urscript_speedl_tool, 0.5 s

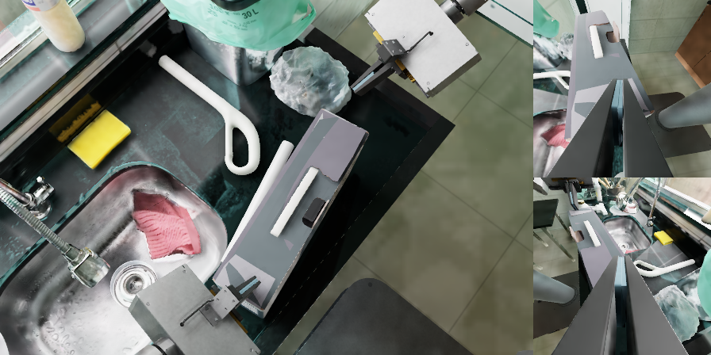R 145 657 376, -71 57 -42, -52 -1 86, 0. L -26 711 80, 61 57 55, 67 0 -74, 0. Camera 940, 0 94 33, 100 0 0

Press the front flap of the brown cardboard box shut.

speedl(in_tool([0.000, 0.000, 0.000, 0.00, 0.00, 0.00]), a=5) # right
rq_move(255) # right
speedl(in_tool([-0.001, 0.021, -0.050, 0.00, 0.00, 0.00]), a=5) # left
rq_move(255) # left
